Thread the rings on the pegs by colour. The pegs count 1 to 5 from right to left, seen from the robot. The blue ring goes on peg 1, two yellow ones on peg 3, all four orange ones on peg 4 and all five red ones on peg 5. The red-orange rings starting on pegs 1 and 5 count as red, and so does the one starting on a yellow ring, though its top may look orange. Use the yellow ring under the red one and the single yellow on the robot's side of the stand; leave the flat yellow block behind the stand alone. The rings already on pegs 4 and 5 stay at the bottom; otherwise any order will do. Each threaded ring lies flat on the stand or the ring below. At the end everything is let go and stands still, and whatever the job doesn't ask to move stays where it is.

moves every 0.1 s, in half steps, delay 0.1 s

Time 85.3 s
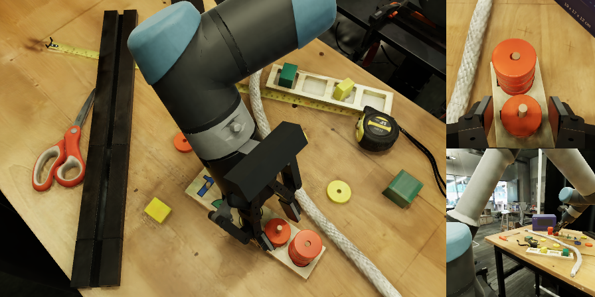C564 R519625282544579457430501429046

R498454498
R498464498
R496480498
R496490500
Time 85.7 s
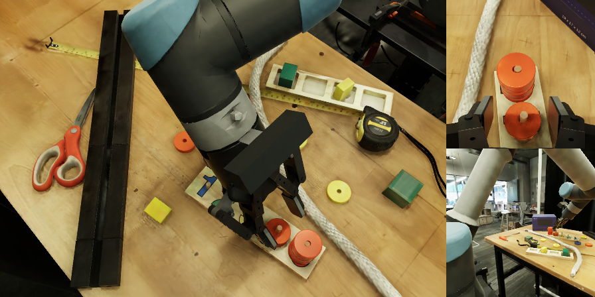C564 R519620282545579457430501429046

R496490500
R498492500
R496492498
R498494500
R498496500
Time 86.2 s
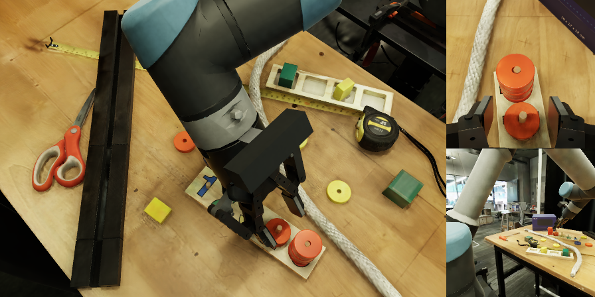C564 R519619281544579457430500429046

hold
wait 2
R484500517500502500500
R444504561500510500500
R395508627500520502500
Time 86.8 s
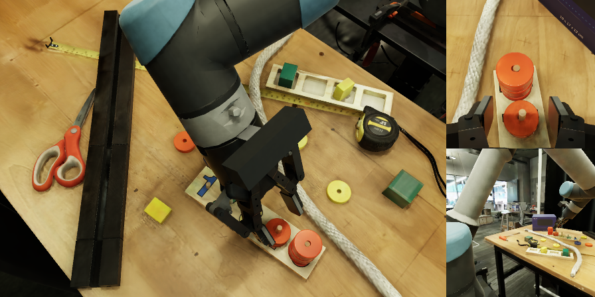C564 R517619283544579456429500429046

R359510691500528502500
R353510732500534500500
R368512750500536498500
R397512740500534498500
